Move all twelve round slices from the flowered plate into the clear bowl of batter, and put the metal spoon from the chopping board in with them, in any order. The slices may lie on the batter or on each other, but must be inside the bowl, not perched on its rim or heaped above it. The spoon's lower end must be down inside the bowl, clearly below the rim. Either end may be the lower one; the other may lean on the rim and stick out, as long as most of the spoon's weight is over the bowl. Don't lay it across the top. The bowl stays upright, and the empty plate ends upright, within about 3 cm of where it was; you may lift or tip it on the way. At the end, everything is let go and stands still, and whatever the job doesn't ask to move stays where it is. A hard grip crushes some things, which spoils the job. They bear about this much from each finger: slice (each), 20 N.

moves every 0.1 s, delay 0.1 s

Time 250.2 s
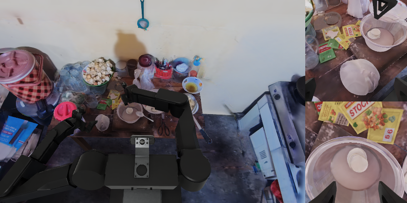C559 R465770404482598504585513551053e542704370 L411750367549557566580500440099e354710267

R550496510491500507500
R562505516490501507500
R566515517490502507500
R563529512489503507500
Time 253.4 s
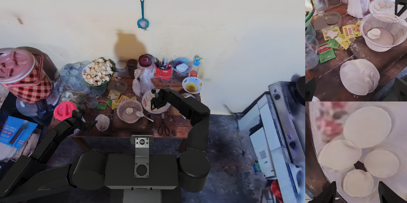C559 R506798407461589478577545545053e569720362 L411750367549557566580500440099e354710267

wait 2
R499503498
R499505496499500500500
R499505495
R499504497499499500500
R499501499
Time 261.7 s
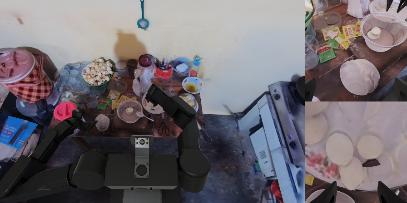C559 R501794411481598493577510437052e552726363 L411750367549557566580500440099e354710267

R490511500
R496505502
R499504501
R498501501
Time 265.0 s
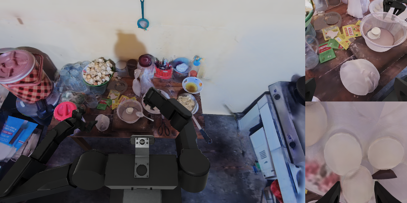C559 R496799411480598494578512439041e548730362 L411750367549557566580500440099e354710267

R499500499500500501495
hold
hold
hold
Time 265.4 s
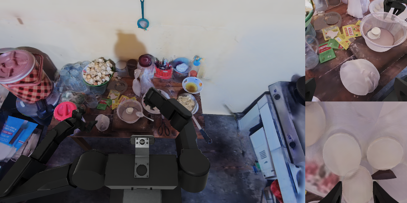C559 R496800411480598494578512439039e548730362 L411750367549557566580500440099e354710267

R500496500500501500495
R499491501500501500508
R498479503501498500500
R498468506502495500500
R496448510507484498500
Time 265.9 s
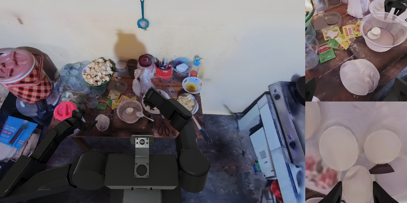C559 R494797409480597491579511440038e548726363 L411750367549557566580500440099e354710267

R498433514512476496500
R490430510514472495500
R479436501513471496500
R466455490511472496500
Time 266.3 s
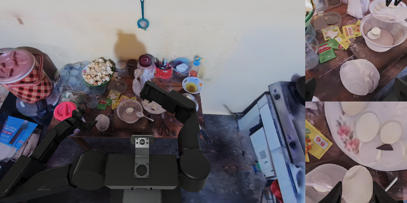C559 R489774410485599497595513472038e549712368 L411750367549557566580500440099e354710267

R460468486511474495500
R449489481510472495500
R441500476510469496500
R449518477510471496500
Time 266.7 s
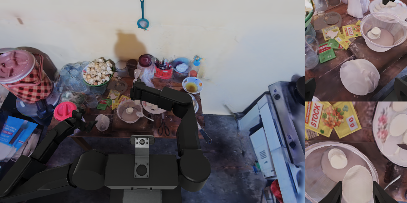C559 R471769404489599504599510510038e540705370 L411750367549557566580500440099e354710267

R458530481510472495500
R474540485507476495500
R485545489505480495500
R499534500504490496500
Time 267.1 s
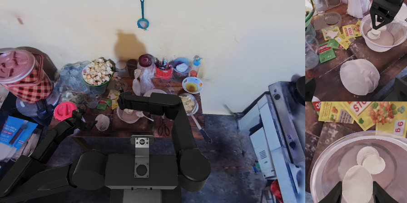C559 R456782396489599512588504548038e529709368 L411750367549557566580500440099e354710267

R505522506503497497500e496514496
R502510506e498510497
R501506501
R499499503500501500516
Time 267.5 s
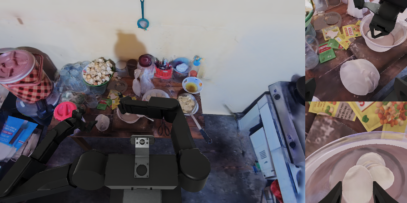C559 R457789397491599514586500550041e528714367 L411750367549557566580500440099e354710267

R498496505501501500516
R499496505501501500510
R499496504
R499496505
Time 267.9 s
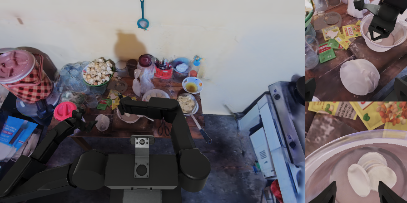C559 R457789397491599514587501550053e527714367 L411750367549557566580500440099e354710267

R499496504
R500497504
R500498502
R500498501
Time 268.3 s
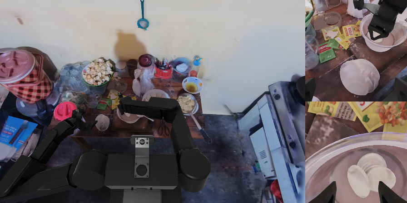C559 R457789397492599514587500549053e528712367 L411750367549557566580500440099e354710267

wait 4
R501487501
R503476502499501500500
R514461507499502500500
R525455511498503499500
R544462517497504499500
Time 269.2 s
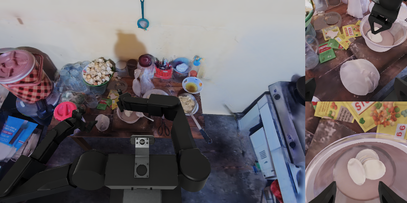C559 R462774400494599512588500547053e534705369 L411750367549557566580500440099e354710267

R554470522497505499500
R560485521495505499500
R560494521496504499500
R560509519496505499500
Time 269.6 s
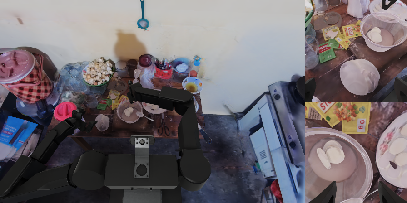C559 R483769409496600508590500543053e548699370 L411750367549557566580500440099e354710267

R560519518495506498500
R554534515495506498500
R551547513495507498500
R545564505493507497500
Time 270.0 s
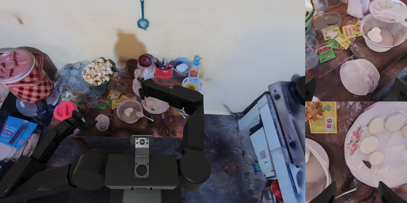C559 R498777416496600505592502540053e556703369 L411750367549557566580500440099e354710267

R540571501493507496500
R529560499495506496500
R520547497497504497500
R508531496
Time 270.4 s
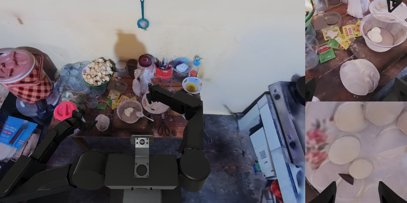C559 R506795417498600501594502534053e556712367 L411750367549557566580500440099e354710267

R504524495
R504519494
R506517494
R505514494
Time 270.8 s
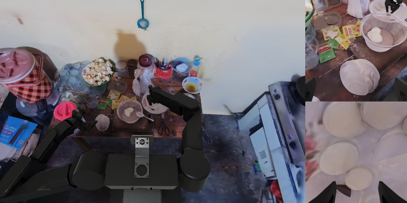C559 R506798417498600501594502534053e555714367 L411750367549557566580500440099e354710267

R504512494
R504511493
R504511493
R504511493
R504511493
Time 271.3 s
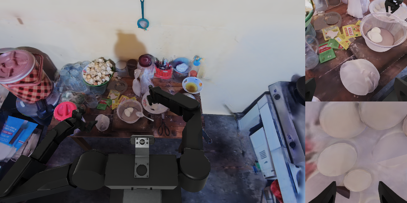C559 R507799417498600501594501534053e555714367 L411750367549557566580500440099e354710267

R503509494
R502504498
hold
hold
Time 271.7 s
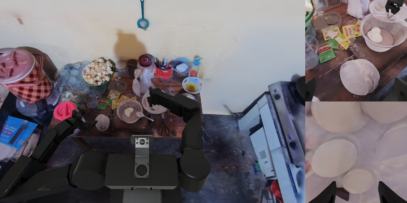C559 R507801415499600500594501534053e555716367 L411750367549557566580500440099e354710267

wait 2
R500503500
R500505499501500501500
R499507498
R499507495
R500505497
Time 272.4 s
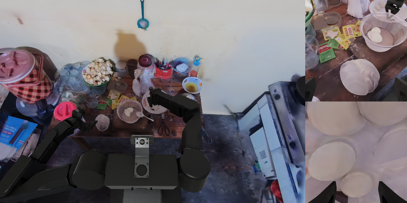C559 R507803415499600501594501534053e555716366 L411750367549557566580500440099e354710267

R500502499
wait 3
R500501499500501500495
R500502498500501500495
R499501498500500500495
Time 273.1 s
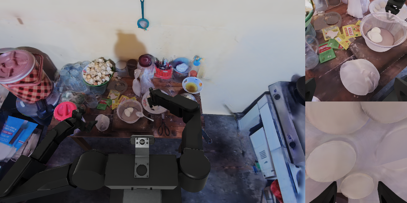C559 R507804415499600501594501534048e555717366 L411750367549557566580500440099e354710267

R499500499500500500495
R498499500500500500495
R498499499500500500495
R498499500500500500495
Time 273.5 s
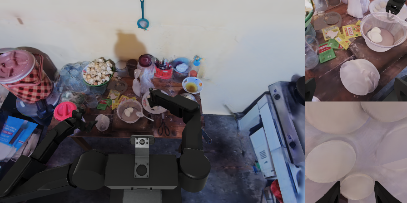C559 R508804415499600501594501534042e555717366 L411750367549557566580500440099e354710267

R498499499
R498499500
R498499500
hold
R498499500
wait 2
R497495500500499500495
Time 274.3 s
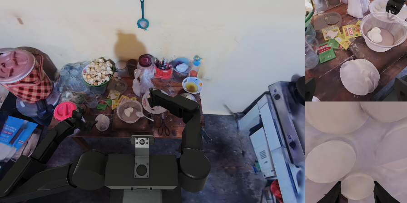C559 R507804415499600501594501534041e555717366 L411750367549557566580500440099e354710267

R498490500499499500508
R498479501500498500500
R495469501501497500500
R488448502505491501500
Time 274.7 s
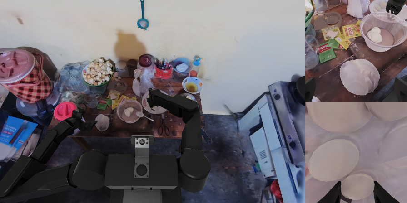C559 R504800413499600499593501536040e555714367 L411750367549557566580500440099e354710267

R487435502507486500500
R480433497508483500500
R471439493508483499500
R458455483507483499500
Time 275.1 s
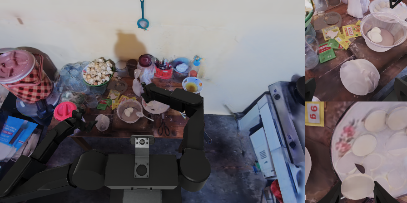C559 R495777412499600507585497553041e554702369 L411750367549557566580500440099e354710267

R448466480507483499500
R436483473506481499500
R436495473507481499500
R445515476506482499500
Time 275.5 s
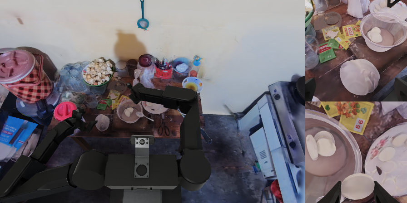C559 R469769403496598518567489573041e541698370 L411750367549557566580500440099e354710267

R451530478506483499500
R470541485504488498500
R486547491502491497500
R501534502501497498500
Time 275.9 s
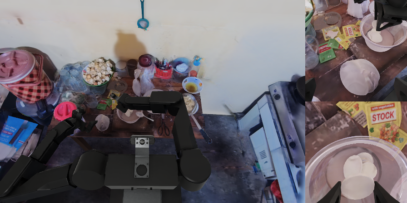C559 R455782396492597523552484584041e529703369 L411750367549557566580500440099e354710267

R506523507501501498500
R505512506
R504508503
R503505502500501499515e503509499
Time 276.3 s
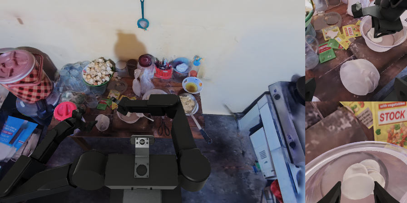C559 R456786397493597524552483584041e527706369 L411750367549557566580500440099e354710267

R504504503500501499515e504509499
R502505500498502501510
R503501503
R504500504
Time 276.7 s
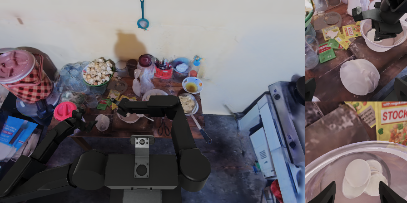C559 R456787397494597524551482584055e527708368 L411750367549557566580500440099e354710267

R503500503
R502500502
R502501502
R502501501
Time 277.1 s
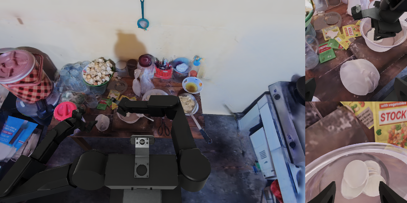C559 R456787397494597524551482584055e528708368 L411750367549557566580500440099e354710267

R503501500
R502501500
R502501500
hold
hold
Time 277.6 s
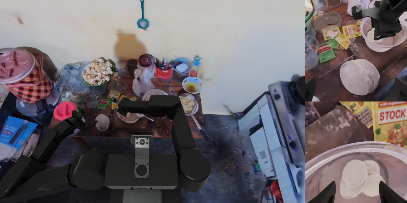C559 R457787397494597524552482584055e528707369 L411750367549557566580500440099e354710267

hold
R503488500501499498500
R505476501501498496500
R516460507503495495500
R526447517506493494500
R546453524507493492500
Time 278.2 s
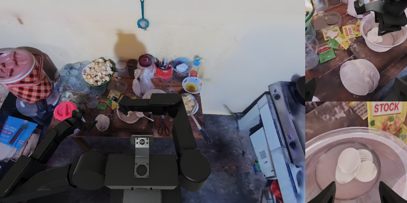C559 R464777399501597525547478585055e534701370 L411750367549557566580500440099e354710267

R555466525506493491500
R561484525505493490500
R564495527506494489500
R564507528506494489500
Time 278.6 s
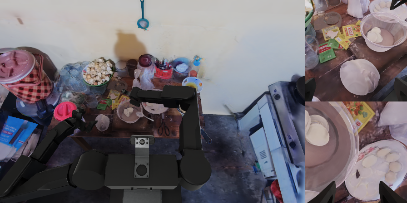C559 R486770410509595531537468587055e547691371 L411750367549557566580500440099e354710267

R562513529506493489500
R558523531505495488500
R557528536506497488500
R552538536506497489500e505526499
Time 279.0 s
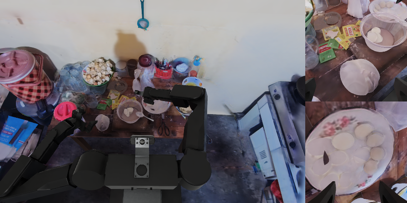C559 R507777421517590539522457588055e555693370 L411750367549557566580500440099e354710267

R550550531504497489500e502539498
R537551519500501494500
R524535517501503497500
R512515517502501498500
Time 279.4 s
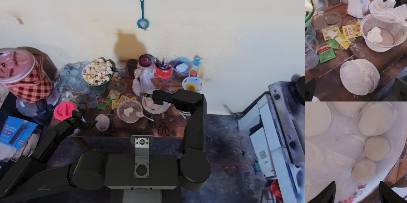C559 R523796429524588542518454587055e556704369 L411750367549557566580500440099e354710267

R504509514502499498500e493514499
R497508506e496514498
R493510499
R494502501
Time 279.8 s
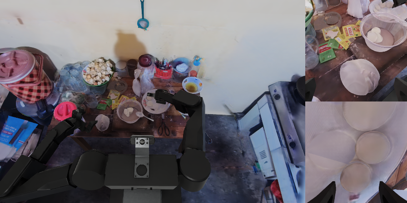C559 R525800431526587542516454587055e556707368 L411750367549557566580500440099e354710267

R494496505
R493496504
R493496504
R492496504
R492496504
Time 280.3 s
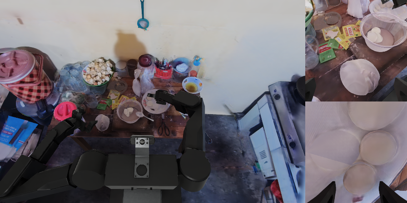C559 R526800432526587542516453587055e555708368 L411750367549557566580500440099e354710267

R492496503
R494497502
R498498501
hold
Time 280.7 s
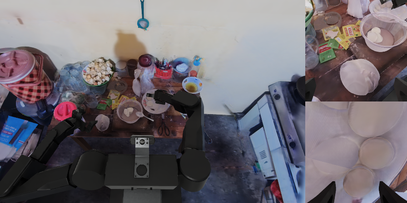C559 R524800432525587543515453587055e555708368 L411750367549557566580500440099e354710267

hold
R501501502
R501503503501499501500
R502503504
R503503502500500501500
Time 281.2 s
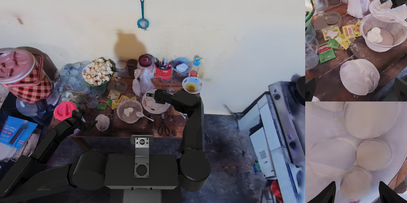C559 R524800433524586544515452586055e555708369 L411750367549557566580500440099e354710267

R503503501
R502503499
R501503498
R501503498
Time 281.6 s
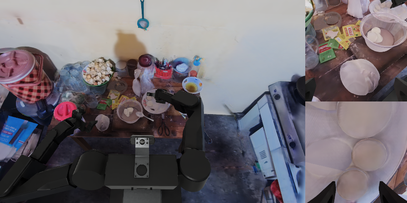C559 R524800434523587544515452586055e555708369 L411750367549557566580500440099e354710267

R501503498
R501503498
R501503498
R501502498
R501502498
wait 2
R501502498500500500495
R501503497499499499495
